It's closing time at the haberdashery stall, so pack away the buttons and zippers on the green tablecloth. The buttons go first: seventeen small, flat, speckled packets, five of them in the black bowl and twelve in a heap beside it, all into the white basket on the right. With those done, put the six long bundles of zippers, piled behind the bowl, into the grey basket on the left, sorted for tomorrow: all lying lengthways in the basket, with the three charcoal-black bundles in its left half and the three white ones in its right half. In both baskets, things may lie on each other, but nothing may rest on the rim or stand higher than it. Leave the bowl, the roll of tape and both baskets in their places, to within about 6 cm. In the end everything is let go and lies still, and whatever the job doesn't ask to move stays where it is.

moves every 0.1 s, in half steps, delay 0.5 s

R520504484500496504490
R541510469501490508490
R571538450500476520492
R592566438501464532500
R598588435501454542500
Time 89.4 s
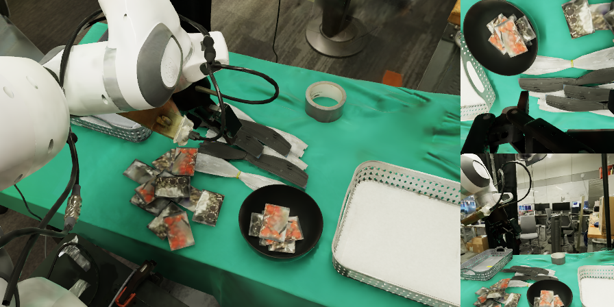C555 R495682384533595499424527559080e439578278

R594600440499448546500
R585604451497450543500
R578606461496454539500
R564596477497466526500
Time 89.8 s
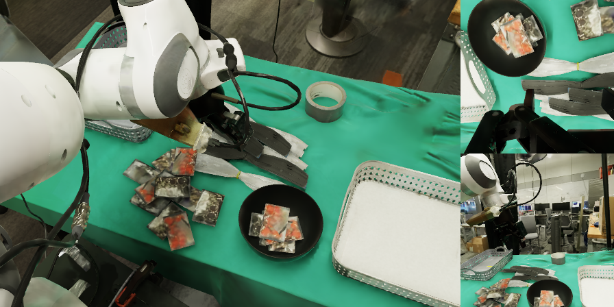C555 R501684380528596500419523554070e441578278

R557588490500478516500
R537558504501488508500
R519532510500492504500
R509508513
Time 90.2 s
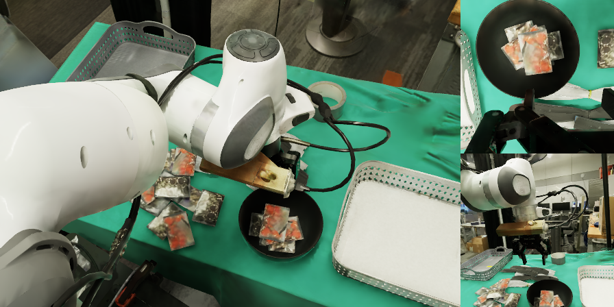C555 R516698368506600502406505534070e451577282

R507496513
R505492512
R503494510
R501496508
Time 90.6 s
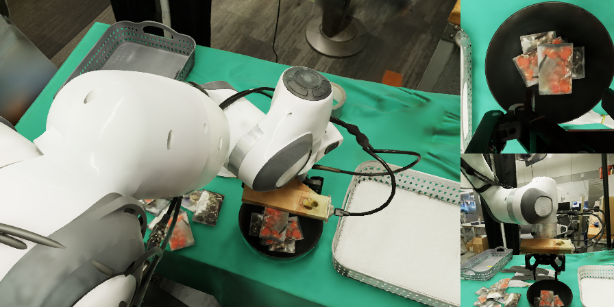C555 R524711364497600500403497523070e461577291

R500498504
hold
hold
hold
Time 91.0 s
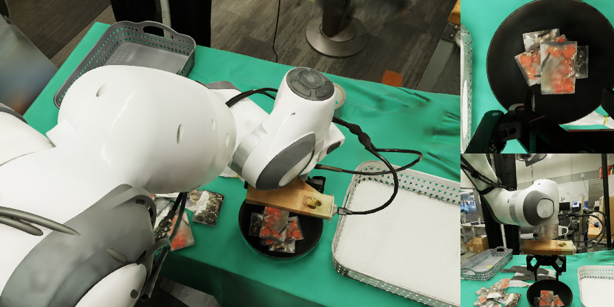C555 R525711365497600500403497522070e462578293

hold
hold
hold
R497520492502502500500
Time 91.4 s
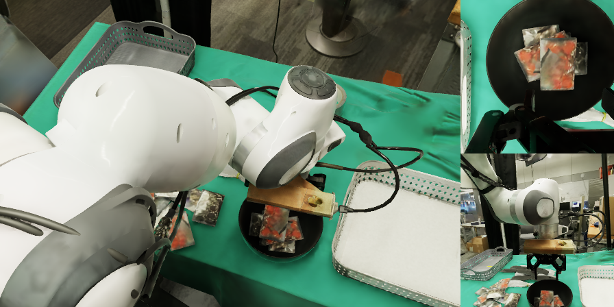C555 R525711366497600501402496521070e462578293

R496538484
R496560480504500500500
R493576477
R492576481
R493570487
R495556492
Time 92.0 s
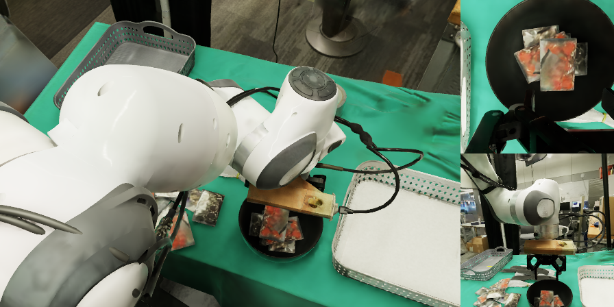C555 R525711366496600501402496522070e463578293

R496544496
R496532498
R494524499
R494516499
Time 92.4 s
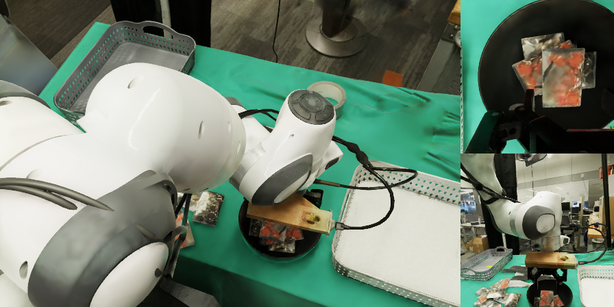C555 R524721363495600502403495522070e466579298

R494512499
R494508499
R494506499
R494504499
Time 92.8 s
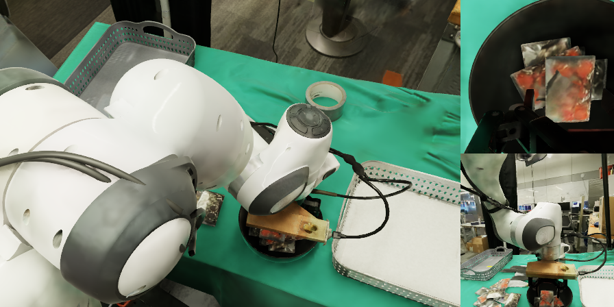C555 R524728363495600502403495522070e470581302

R494502499
R494502499
R494502501
R494502499
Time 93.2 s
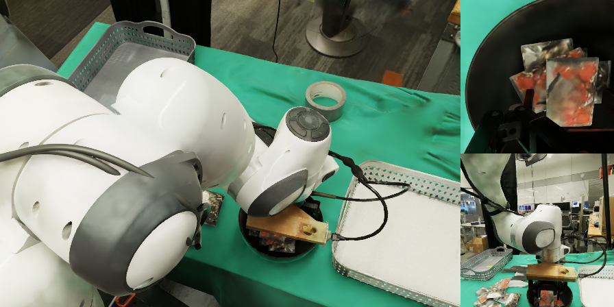C555 R524729363495600502403495522070e470581304

R494502499
R496500498502500500462
R498498498502502500462
R500496498500502502464
R500496496500500502473
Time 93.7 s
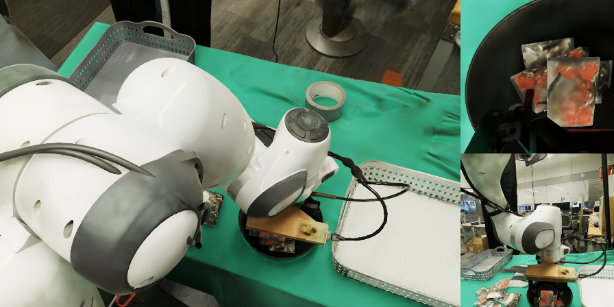C555 R525730363496600502402495522070e471581304

R495500494498500502481
R495502492498500502485
R495502492498500502486
R495502492498500502486
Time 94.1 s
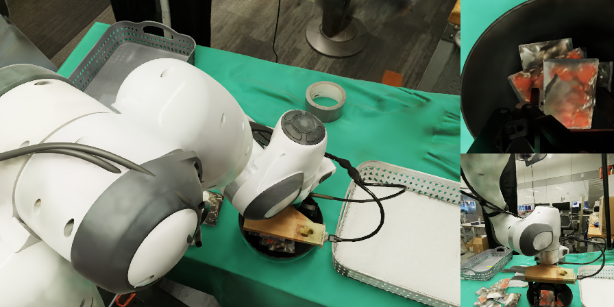C555 R524730364497600504402496522056e470581304

R497502492
R497502492
R497502492
R497502492
R497502494
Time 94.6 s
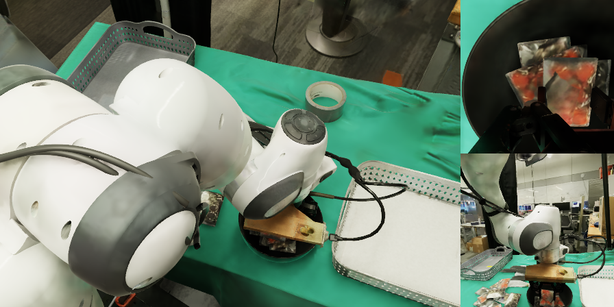C555 R524730364497600504403496522046e470581303

R497502494
R497478494
R499456494
R513420493
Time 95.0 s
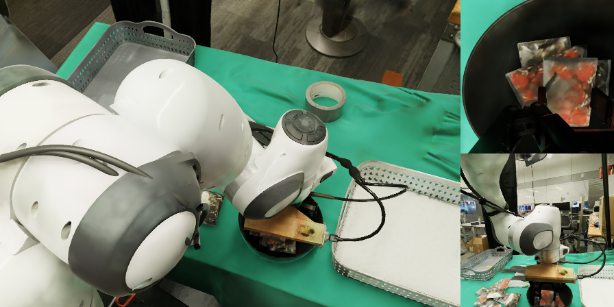C555 R524730364496600504403496522046e470581303

R530386495500502496490
R567360491499504492490
R599346487499510490490
R635362480497514488490
R658382475495516487490
R678426471493516487490
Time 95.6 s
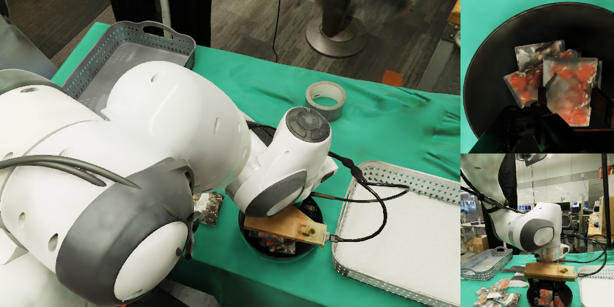C555 R523726362494600503403493522046e468580300

R688462472491516487490
R689516478491514489490
R687558482489512491490
R664594492489508491490
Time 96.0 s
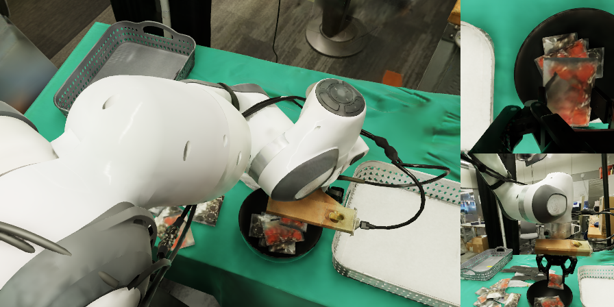C555 R535707359496600504403495525046e463578291

R645616503491506491490
R614620512493504493490
R592614518495504492490
R573596520499502492490
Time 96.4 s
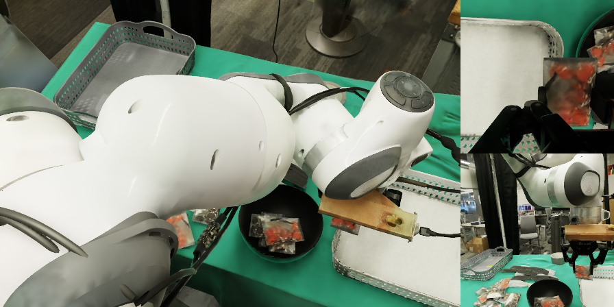C555 R557700353501600503406500534046e469579294

R557580522499500494490
R547558521501500494490
R540542520501498494490
R528522517503498494518
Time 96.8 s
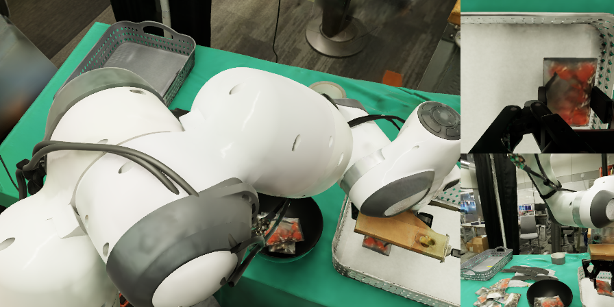C555 R573716350502600498407502537046e484586305

R517510512503498494518
R515500512503500494518
R515496512503500494511
R515496512503500494500
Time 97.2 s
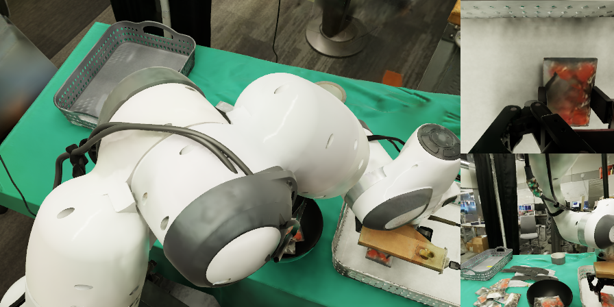C555 R577729350502600497407503538046e492592311

R515496510503500494500
R515496510501500494500
R515496510501500494500
R511496511
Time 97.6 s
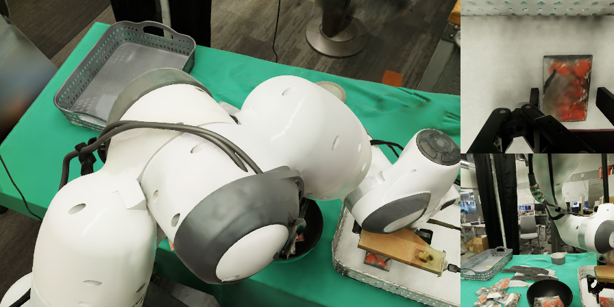C555 R577732350502600497407503537062e493593312

R509498507
R505500506
R504500504
hold
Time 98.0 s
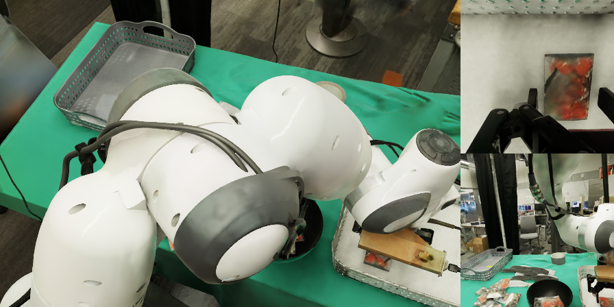C555 R578732350503600498407504538064e493593312

hold
R500466502500502500506
R498432502500502500506
R484384504498522500505
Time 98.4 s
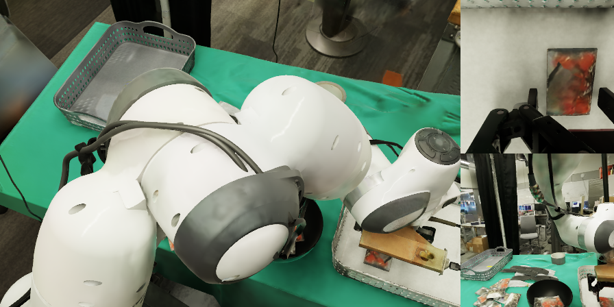C555 R579731351505600498407505537064e493593312

R468344501496540500500
R434324503494564501500
R406322506492582503500
R364368509492594503500
R336414510492600503500
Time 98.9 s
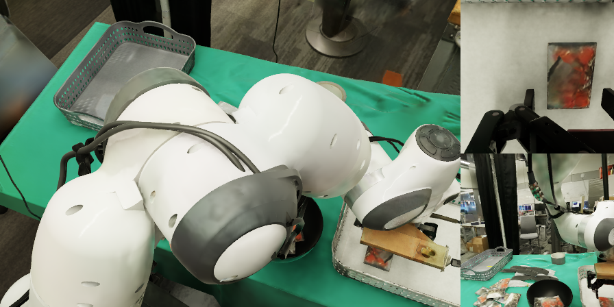C555 R580728353505600499408505539070e491592311

R322480505490596505500
R319526503490590505500
R341558497492574503500
R364572492492560501500
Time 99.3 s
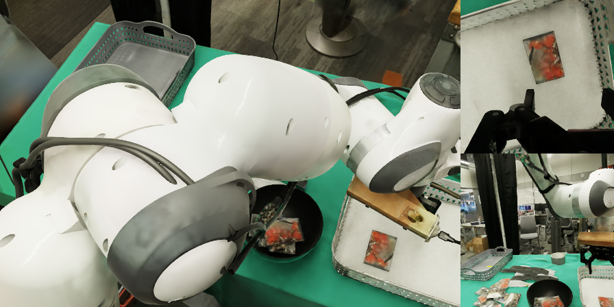C555 R573705357504600497425505566070e480584304

R402576488496538498500
R428576486498520498500
R458550484500510498500
R478528486
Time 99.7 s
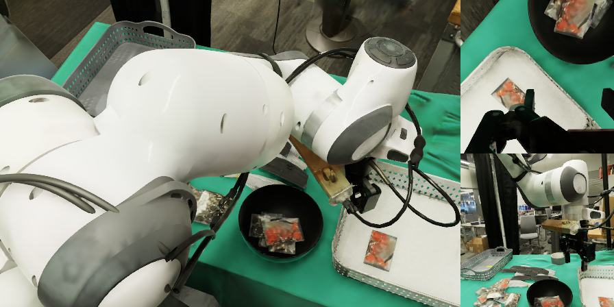C555 R549700363499600493463506593070e470580298

R491510489
R495500492
R495498492
R495498492
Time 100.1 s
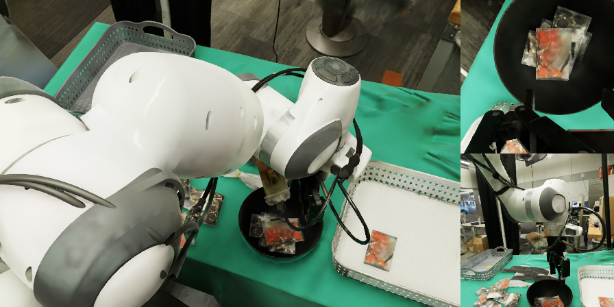C555 R533712363496600492482508598070e467579298

R497498494
R497498494
R500496496
R500496496
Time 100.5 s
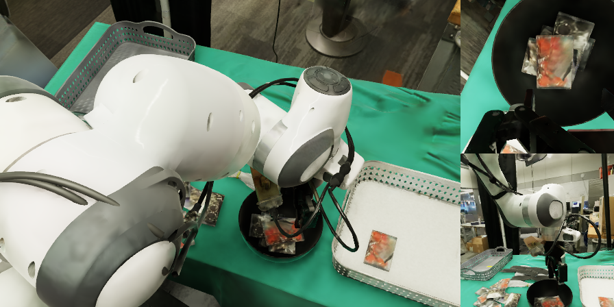C555 R532714363497600492483507598070e467579298

R500496498
R502496498
R502498498
hold
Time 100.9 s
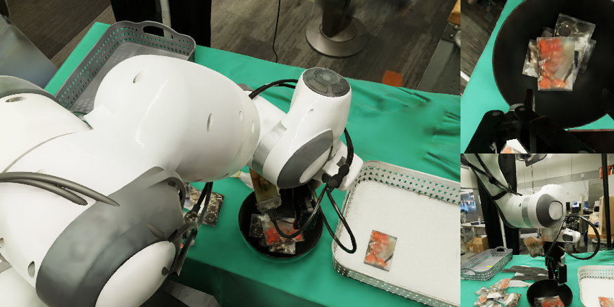C555 R531715362496600492484508598070e467579298

hold
hold
R493514493504500502500
R484528486510500501500
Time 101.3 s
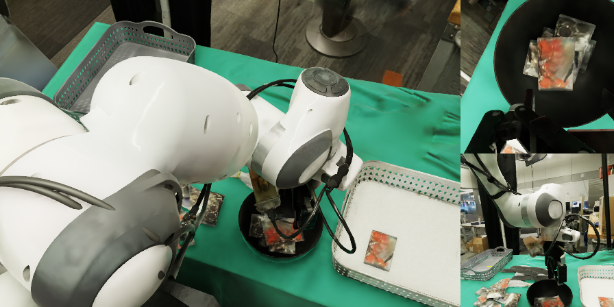C555 R531714362497600492484507598070e467579297

R478542482514502502500
R474550481517502504500
R481550488515500504500
R489550495510498503500
R496548500506498503500
R500550504
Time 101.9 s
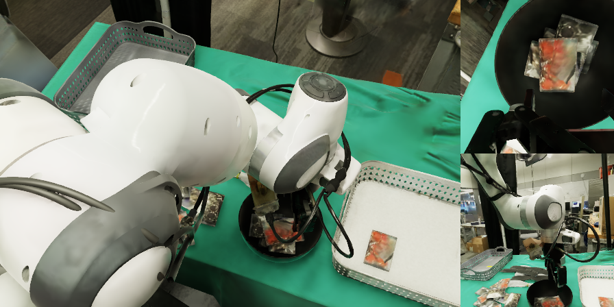C555 R531716361498600493484506599070e467579297

R503546508
R505542508
R503536510
R503530510
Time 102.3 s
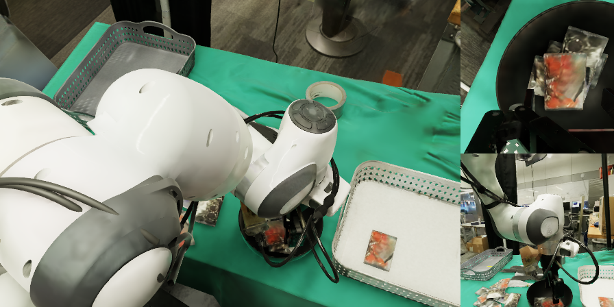C555 R527723358497600498485501599070e467579298

R503524512
R503522512
R503518512
R503514512
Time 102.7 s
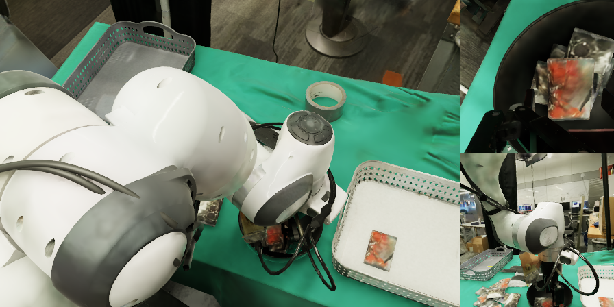C555 R527728358497600499485501599070e470580301

R503512510
R503512510
R505510510
R505508508
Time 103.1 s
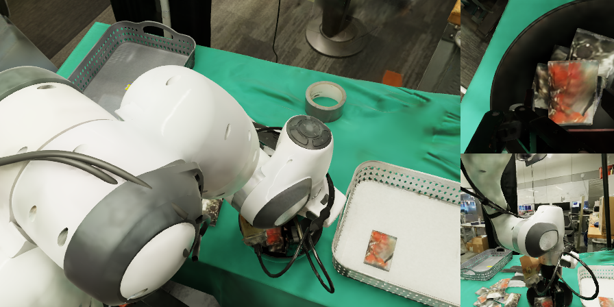C555 R527730358497600499485501599070e471581302

R507504507
R505502506
R502500504500500500462
R500498502500500500462
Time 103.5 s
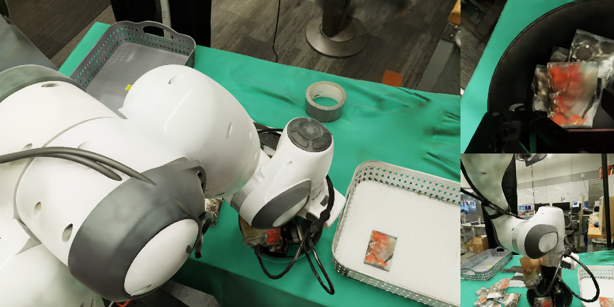C555 R527731358496600500485500599070e471581303

R498498500500500500464
R496500496500500500473
R493504491498500502481
R491504489498500502485
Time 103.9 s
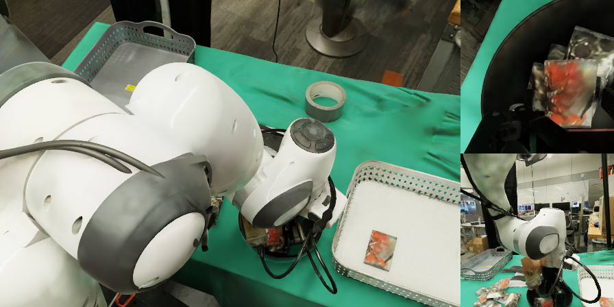C555 R527732359496600500484499599069e472582305

R491504489498500502485
R491504489498500502486
R491504489
R491504489
